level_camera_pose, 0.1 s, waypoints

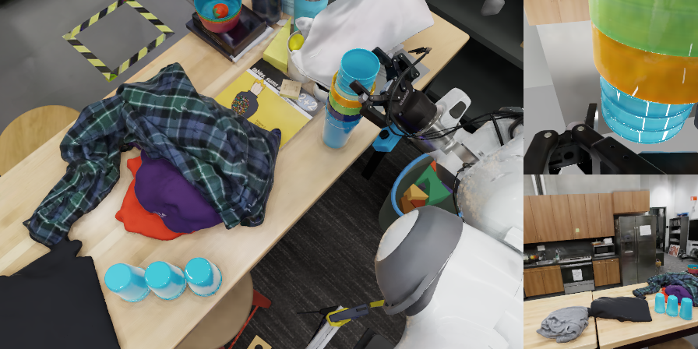R 190 619 488, -77 -42 48, -53 0 -85, 88. Camera 909, 0 92 39, 100 0 0
R548655372423458548447500415088

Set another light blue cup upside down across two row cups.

R548655373424458550446499416088
